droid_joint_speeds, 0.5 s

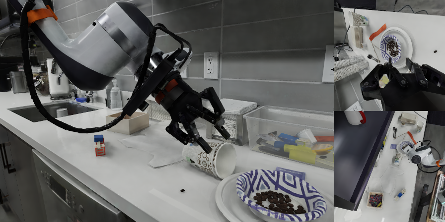R joints -9 -3 -11 -141 -79 148 25, 494 -257 122, 25 -66 -70, -26 66 -71, 49. Camera 140 -523 288, 63 75 -22, 76 -65 -3

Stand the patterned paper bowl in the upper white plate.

[0.00, 0.00, 0.00, 0.00, 0.00, 0.00, 0.00, 0.43]
